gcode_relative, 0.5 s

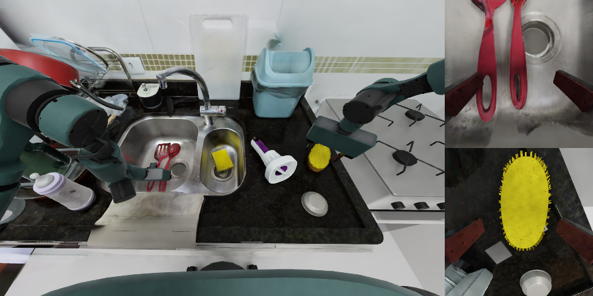R 536 -373 66, 15 -11 -98, -57 -82 0, 86. L 550 284 -121, 40 -5 -92, -2 -100 5, 86. Base. Head 0 52. Camera 212 -1 512, 62 -1 -78, -2 -100 0

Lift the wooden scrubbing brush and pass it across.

T1 G91 G1 X-6.9 Y-2.4 Z-12.3 A-0.8 B-1.0 C-1.2 S86.0
T2 G91 G1 X0.0 Y0.0 Z0.0 A0.0 B0.0 C0.0 S85.0
